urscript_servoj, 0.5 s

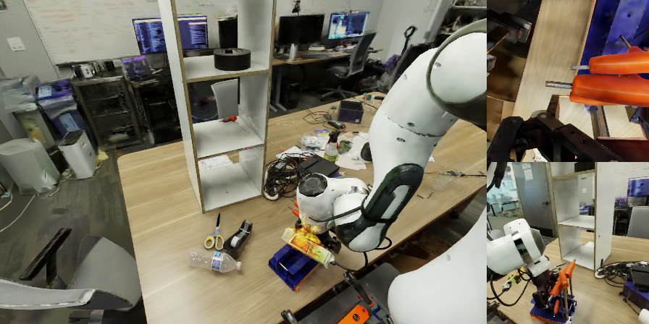R joints -30 11 17 -157 -74 159 125, 350 -76 127, 3 -29 -96, 92 38 -9, 78. Camera 28 368 832, 73 -36 -59, -44 -90 0
servoj([-0.5164, 0.1856, 0.2899, -2.7458, -1.2835, 2.7804, 2.1731])
rq_move(13)

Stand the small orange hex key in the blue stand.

servoj([-0.3883, -0.2928, 0.3161, -2.9304, -0.5400, 2.6849, 1.5554])
rq_move(11)
